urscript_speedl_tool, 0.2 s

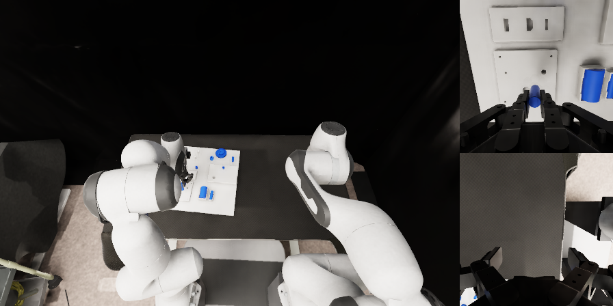R 293 894 474, -1 100 -3, -1 -3 -100, 85. L -233 1114 598, -2 100 -9, 100 1 -10, 14. Camera 1202, 0 82 57, 100 0 0

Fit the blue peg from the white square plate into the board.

speedl(in_tool([0.000, 0.000, 0.000, 0.00, 0.00, 0.00]), a=5) # right
rq_move(0) # right
speedl(in_tool([-0.020, -0.028, 0.018, -0.02, -0.03, 0.02]), a=5) # left
rq_move(255) # left
